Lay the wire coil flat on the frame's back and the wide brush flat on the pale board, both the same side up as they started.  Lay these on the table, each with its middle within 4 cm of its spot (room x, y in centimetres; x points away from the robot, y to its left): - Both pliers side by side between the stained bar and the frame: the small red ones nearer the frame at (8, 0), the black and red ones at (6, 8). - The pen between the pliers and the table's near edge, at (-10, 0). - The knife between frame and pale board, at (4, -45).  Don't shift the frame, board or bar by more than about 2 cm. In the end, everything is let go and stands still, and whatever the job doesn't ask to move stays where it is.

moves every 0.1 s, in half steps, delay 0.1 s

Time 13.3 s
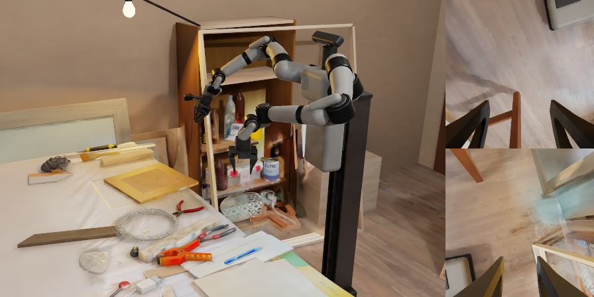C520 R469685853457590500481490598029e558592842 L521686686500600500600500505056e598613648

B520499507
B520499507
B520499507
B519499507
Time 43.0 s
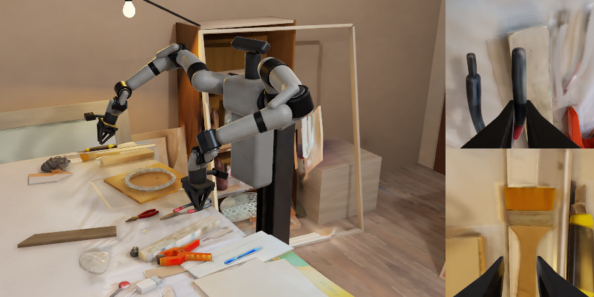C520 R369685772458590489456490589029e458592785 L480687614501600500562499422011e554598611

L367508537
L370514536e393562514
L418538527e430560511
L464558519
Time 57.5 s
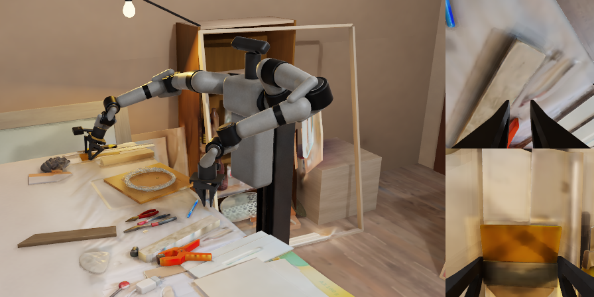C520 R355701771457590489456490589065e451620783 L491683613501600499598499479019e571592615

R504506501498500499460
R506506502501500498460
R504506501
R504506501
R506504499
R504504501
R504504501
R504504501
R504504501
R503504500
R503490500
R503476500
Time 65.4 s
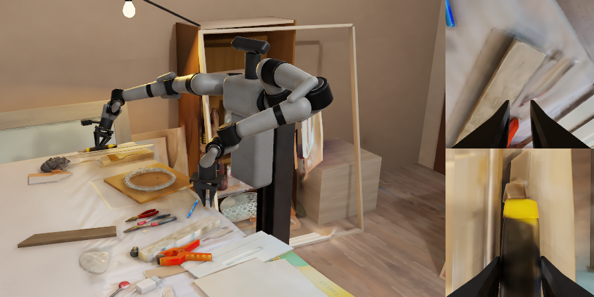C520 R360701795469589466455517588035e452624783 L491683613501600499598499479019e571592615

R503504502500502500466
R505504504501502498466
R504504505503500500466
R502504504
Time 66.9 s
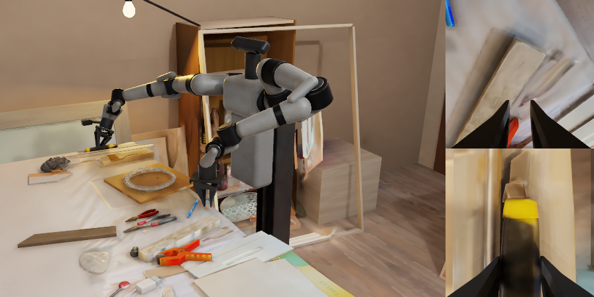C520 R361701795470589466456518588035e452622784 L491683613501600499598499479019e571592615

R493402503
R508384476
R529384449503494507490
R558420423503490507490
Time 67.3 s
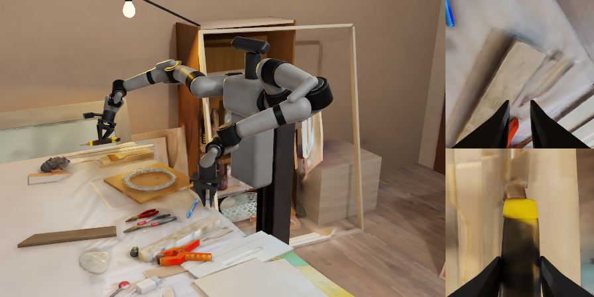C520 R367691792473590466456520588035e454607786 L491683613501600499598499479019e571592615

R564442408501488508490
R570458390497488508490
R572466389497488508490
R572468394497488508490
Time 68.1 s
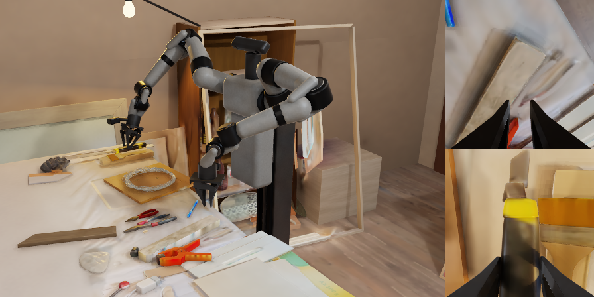C520 R404686754478590464443518580035e469577785 L491683613501600499598499479019e571592615

R527530445496494505490
R505544479499498504490
R503546490
R491528491
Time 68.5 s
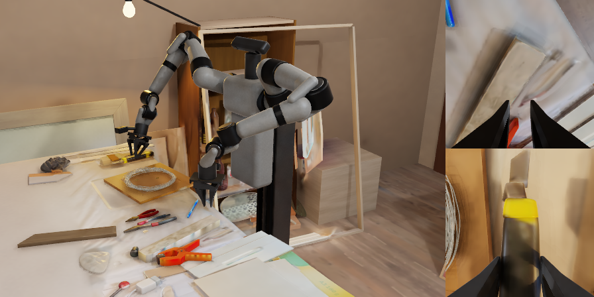C520 R411694744479590462440519578035e468580785 L491683613501600499598499479019e571592615

R486516499
R485506497
R485504497
R487500498
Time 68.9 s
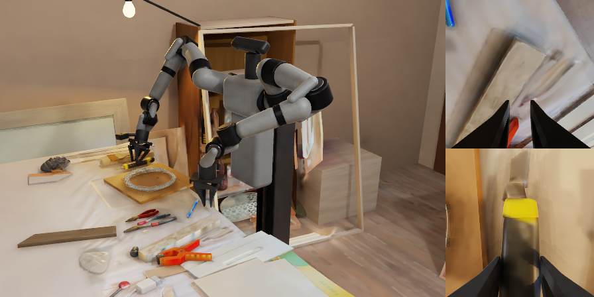C520 R411700744479590462440519578035e465584786 L491683613501600499598499479019e571592615

R486496499
R486490499499500504514
R486490499499500504514
R486490499499500504513
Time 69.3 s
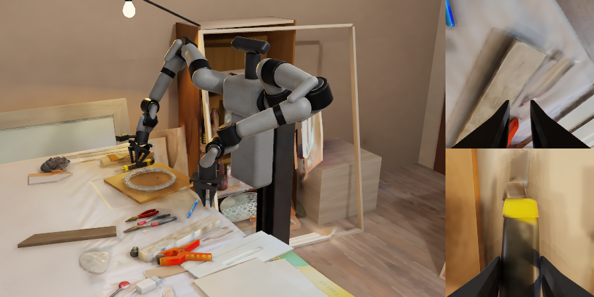C520 R411701744479590462440519578040e464585786 L491683613501600499598499479019e571592615

R486488499
R487488501
R491490499
R493492500
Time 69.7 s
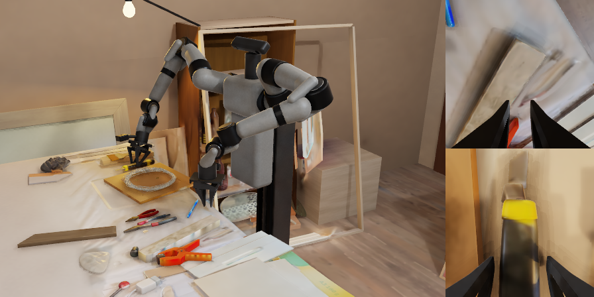C520 R411701744478590461440519578047e464586786 L491683613501600499598499479019e571592615

R493494500
R496494499
R498496499
hold
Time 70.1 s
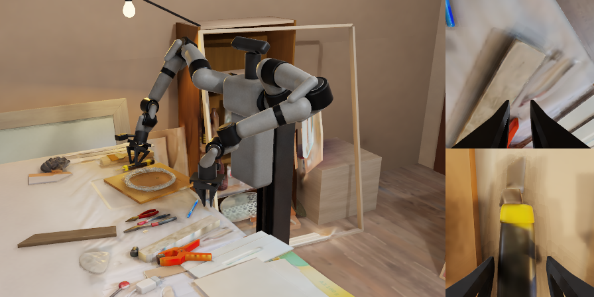C520 R410700744477589461440518578047e464585786 L491683613501600499598499479019e571592615

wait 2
R503486500
R501474498
R497448508
R501432508
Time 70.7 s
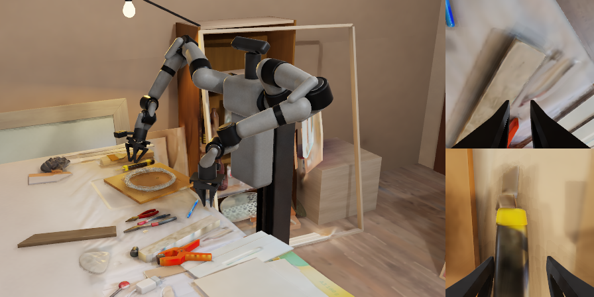C520 R408696745476589462440517578047e466583786 L491683613501600499598499479019e571592615

R490434542
R481448570
R483470572
R489482556
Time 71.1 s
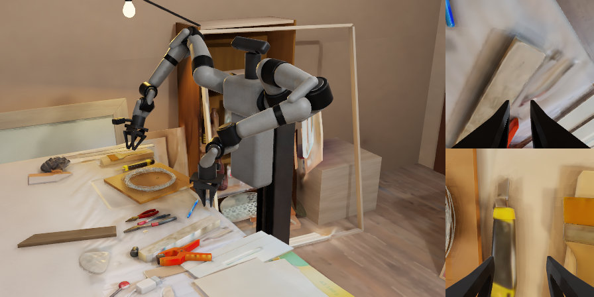C520 R405685754476589461440517578047e472575785 L491683613501600499598499479019e571592615

R498494520
R504500505
R504500501
R504500501
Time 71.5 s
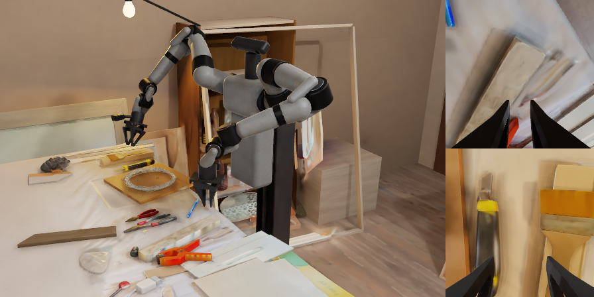C520 R404683758476589462440517578047e473573784 L491683613501600499598499479019e571592615

R504500501
R504500501
hold
hold
hold
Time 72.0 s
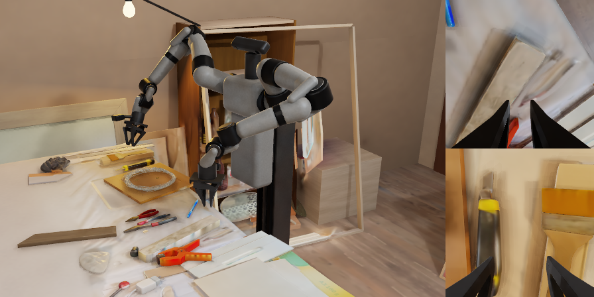C520 R405684758476589461440518578047e473573784 L491683613501600499598499479019e571592615

hold
hold
hold
hold
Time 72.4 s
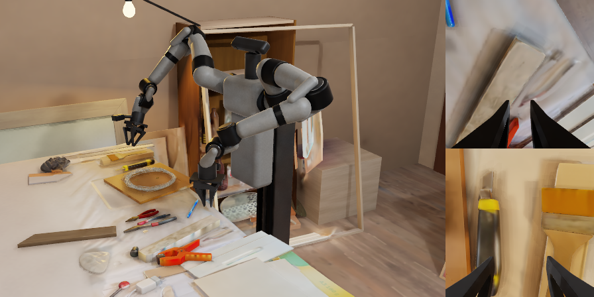C520 R405684758477589461440518578047e473573784 L491683613501600499598499479019e571592615

hold
hold
hold
hold
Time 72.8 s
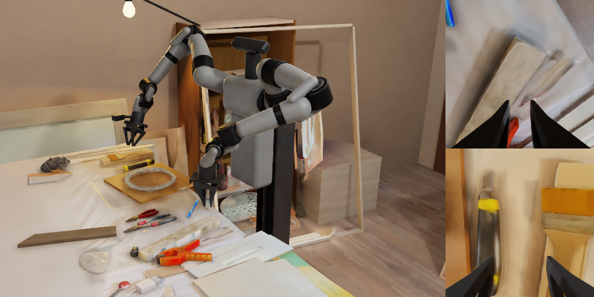C520 R405684758477589461440518578047e473573784 L491683613501600499598499479019e571592615

hold
hold
hold
hold
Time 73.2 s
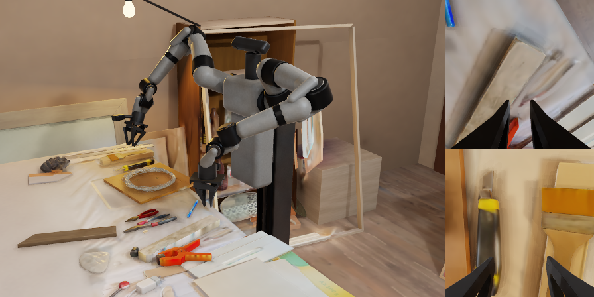C520 R405684758477589461440518578047e473573784 L491683613501600499598499479019e571592615

done
